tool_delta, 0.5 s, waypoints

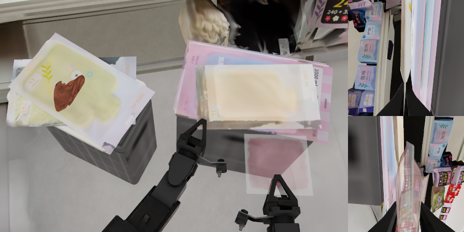R 245 1011 232, -1 11 99, 0 -99 11, 26. L 75 1060 397, 42 -2 91, 2 100 1, 1. Camera 1542, 0 93 37, 100 0 0

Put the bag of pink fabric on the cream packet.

R502503500499501500497 L500508503499500500499
